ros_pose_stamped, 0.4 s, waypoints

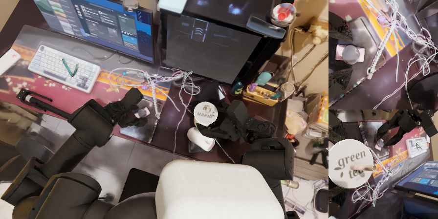R 401 6 170, 26 72 -65, 94 -34 0, 80. L 373 252 39, 42 -30 -86, -58 -82 0, 55. Camera 104 65 1052, 30 9 -95, 30 -95 0
right_pose: {position: {x: 0.4009, y: 0.0058, z: 0.1698}, orientation: {x: -0.744, y: -0.520, z: -0.343, w: 0.241}}
right_gripper: {position: 0.0797}
left_pose: {position: {x: 0.3732, y: 0.2516, z: 0.0392}, orientation: {x: 0.918, y: -0.291, z: 0.255, w: 0.082}}
left_gripper: {position: 0.0553}

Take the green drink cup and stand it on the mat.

right_pose: {position: {x: 0.4009, y: 0.0056, z: 0.1696}, orientation: {x: -0.743, y: -0.521, z: -0.344, w: 0.241}}
right_gripper: {position: 0.0742}
left_pose: {position: {x: 0.3653, y: 0.1621, z: 0.1120}, orientation: {x: 0.826, y: -0.401, z: 0.349, w: 0.189}}
left_gripper: {position: 0.0922}
